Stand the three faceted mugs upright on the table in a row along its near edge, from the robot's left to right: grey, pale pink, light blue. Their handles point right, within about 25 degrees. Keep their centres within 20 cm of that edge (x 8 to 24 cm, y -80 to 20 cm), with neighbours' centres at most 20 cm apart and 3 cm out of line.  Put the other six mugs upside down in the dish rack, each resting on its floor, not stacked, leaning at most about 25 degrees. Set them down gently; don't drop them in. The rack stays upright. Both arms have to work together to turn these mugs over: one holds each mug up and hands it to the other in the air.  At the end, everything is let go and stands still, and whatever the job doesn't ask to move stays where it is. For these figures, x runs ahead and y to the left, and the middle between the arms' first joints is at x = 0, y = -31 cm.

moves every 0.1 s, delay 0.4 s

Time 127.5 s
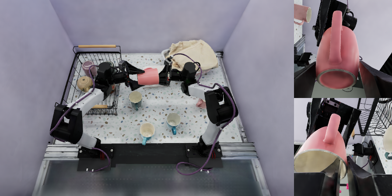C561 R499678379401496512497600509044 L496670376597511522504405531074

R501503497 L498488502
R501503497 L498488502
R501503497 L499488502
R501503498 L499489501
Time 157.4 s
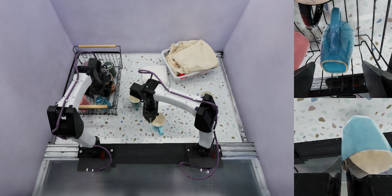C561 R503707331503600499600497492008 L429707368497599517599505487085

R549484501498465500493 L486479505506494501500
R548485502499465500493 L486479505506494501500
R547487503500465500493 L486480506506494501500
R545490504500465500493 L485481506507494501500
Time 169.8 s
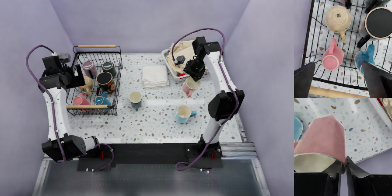C561 R561690386486598516543491590010 L401676375483575564597502524085

R462487499506478497491
R456487498507474496491
R450489497507471495491
R451492495506471495491
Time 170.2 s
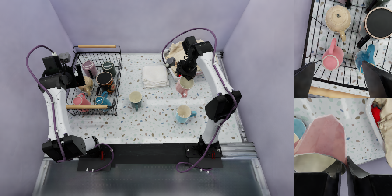C561 R549687386483597517523487596010 L401676375483575564597502524085

R454493495506472494491
R456495491506472494491
R457495489505472495491
R470493492505479497491
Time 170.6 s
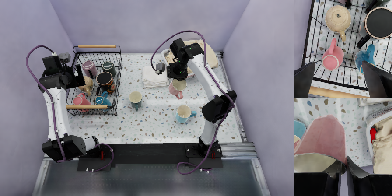C561 R536687383483597516501483599010 L401676375483575564597502524085

R471495490504479497491
R469496488504477496491
R464498481503473495491
R461502475502470495491
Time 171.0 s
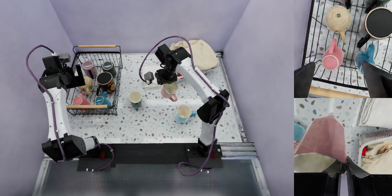C561 R522688379484598514474482595010 L401676375483575564597502524085

R465503473501470495491
R471505472501470494491
R477509471500470493491
R480512471500469493491
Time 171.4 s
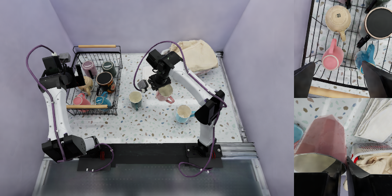C561 R511689372484598511451482585010 L401676375483575564597502524085

R483512473500469493491
R485511475501469494491
R488511479503469495491
R491512481503469495491
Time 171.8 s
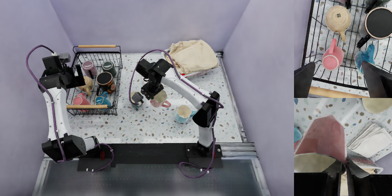C561 R503692364487599506431486571010 L401676375483575564597502524085

R494514487505471496491
R494514492506473497491
R496517496506478498491
R495517499506483499491
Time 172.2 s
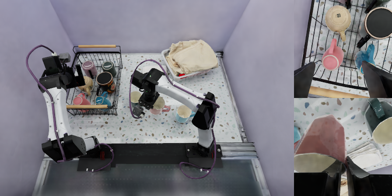C561 R499702354496600499412497547009 L401676375483575564597502524085

R495511501505488501491
R496506502505492502491
R496502502504494502491
R498501502504495501491
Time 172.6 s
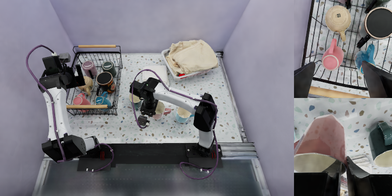C561 R500711350501600498404502530009 L401676375483575564597502524085

R498500501504496501491
R499499501504496500491
R500498500503497500491
R500497500503497500491
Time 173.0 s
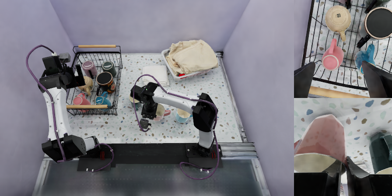C561 R500718350502600499403502524009 L401676375483575564597502524085

R500496500503497500491
R501496499502497499491
R502498499502497498491
R502498499502497498491
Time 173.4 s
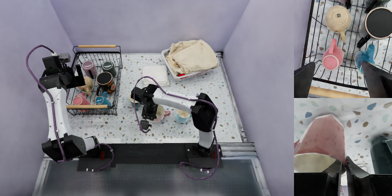C561 R500721350502600499403502524009 L401676375483575564597502524085

R502498499502497498491
R502498499502497498491
R501498499502497498491
R501498499502497498491
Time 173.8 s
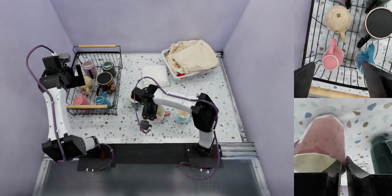C561 R500721350501600499403501524009 L401676375483575564597502524085

R502498499502497498491
R502498500501498498491
R502498500
R502498501
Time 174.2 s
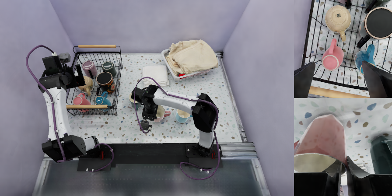C561 R500721349502600500403501523009 L401676375483575564597502524085

R502498500
R501498499
R501498499
R501498499
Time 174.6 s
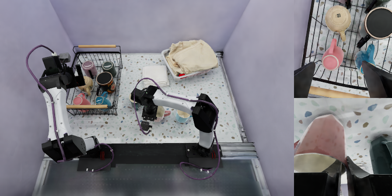C561 R500721349502600501402502521009 L401676375483575564597502524085

hold
R499498500
R498498501
R498498501
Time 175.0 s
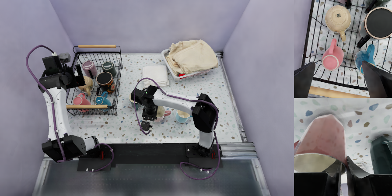C561 R501721349503600501402503521009 L401676375483575564597502524085

R497498501
R495502499499500503533
R492505497497500504533
R492505497497500503529 L501501499500500500460
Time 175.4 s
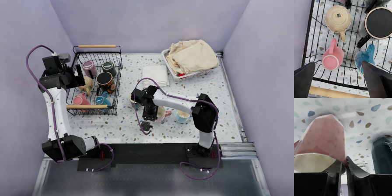C561 R501721349504600501402504521009 L401676375483575564597502524085

R493505498497500503500 L503502498499500500460
R496500496496500502500 L509503498497501500468
R500496493495500500500 L514505497496502500494
R500484493495503501500 L520506497495504500500
R501475493496506501500 L521506498494504500500
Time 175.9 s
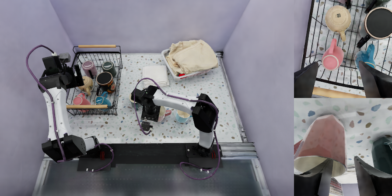C561 R501721349504600501402504521041 L400676375483575564597502524061

R501469495496512504540 L521506498494504500500
R502467497497518506540 L521507499493504500500
R508471498497524507532 L520510499493504500500
R512473499497528508506 L520511498492504500500
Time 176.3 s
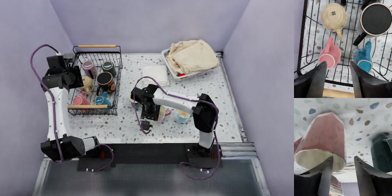C561 R501716349504600501402504521042 L406677375486577562598503519042

R516475501497530509500 L521511498492504500500
R518476503497531509500 L521510498492504500500
R518478505497531510500 L521509498493504500500
R518479506497531510500 L520510498493503501500
